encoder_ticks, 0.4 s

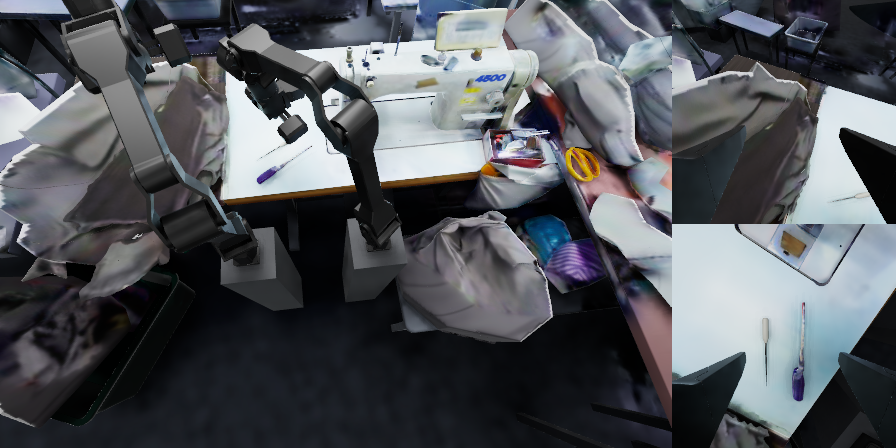R joints 40 111 96 -78 10 100, 290 40 128, 8 -15 -99, -86 -51 1, 86. L joints 20 71 83 -53 -1 0, 321 290 321, 71 27 -65, 35 -94 0, 85. Camera -237 -32 774, 36 -4 -93, -11 -99 0
2508,3307,3145,1161,2158,3183,86,2278,2855,2988,1450,2042,2047,85

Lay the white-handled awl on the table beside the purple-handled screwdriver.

done
